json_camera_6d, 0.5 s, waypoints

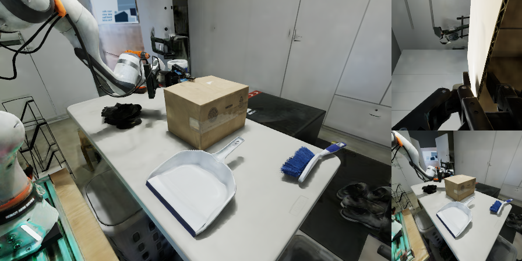R -14 -207 821, 93 17 -33, 4 85 53, 27. Camera 460, -3 -84 -54
{"arm": {"position": [-0.014, -0.207, 0.821], "rotation": [-0.372, 0.505, -0.779, 0.039, 0.847, 0.531], "gripper": 0.027}}

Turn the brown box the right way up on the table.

{"arm": {"position": [-0.018, -0.206, 0.816], "rotation": [-0.366, 0.502, -0.783, 0.028, 0.847, 0.530], "gripper": 0.000}}
